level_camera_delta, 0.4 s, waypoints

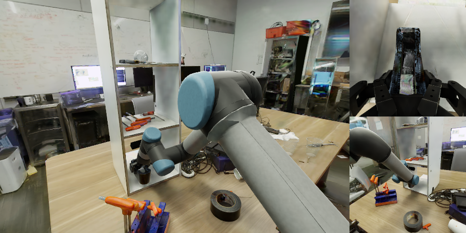R -185 527 770, -31 86 41, 80 0 60, 52. Camera 613, 0 30 96, 100 1 0

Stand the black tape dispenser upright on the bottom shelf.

R500515500500500500460
